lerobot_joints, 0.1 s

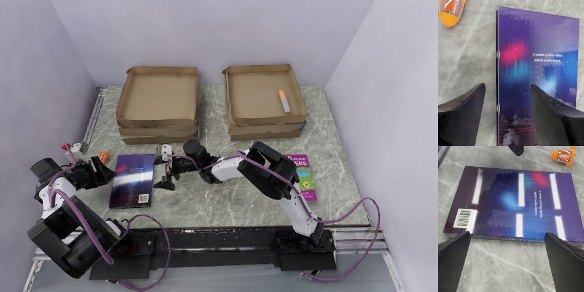R joints 56 128 70 45 -39 -11, 229 215 76, -9 98 -18, 99 10 4, 87. L joints 47 67 31 -26 43 25, 228 397 76, 73 -21 -64, 4 -93 35, 53. Camera -122 7 858, 51 -3 -86, -2 -100 2
{"right_j1.pos": 56.1, "right_j2.pos": 128.4, "right_j3.pos": 70.1, "right_j4.pos": 45.0, "right_j5.pos": -38.5, "right_j6.pos": -10.7, "right_grip.pos": 99, "left_j1.pos": 47.3, "left_j2.pos": 67.1, "left_j3.pos": 31.2, "left_j4.pos": -26.4, "left_j5.pos": 43.0, "left_j6.pos": 24.8, "left_grip.pos": 61}

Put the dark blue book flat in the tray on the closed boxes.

{"right_j1.pos": 56.3, "right_j2.pos": 130.8, "right_j3.pos": 71.4, "right_j4.pos": 43.7, "right_j5.pos": -34.6, "right_j6.pos": -10.6, "right_grip.pos": 100, "left_j1.pos": 47.5, "left_j2.pos": 67.1, "left_j3.pos": 31.1, "left_j4.pos": -27.7, "left_j5.pos": 44.3, "left_j6.pos": 26.2, "left_grip.pos": 61}
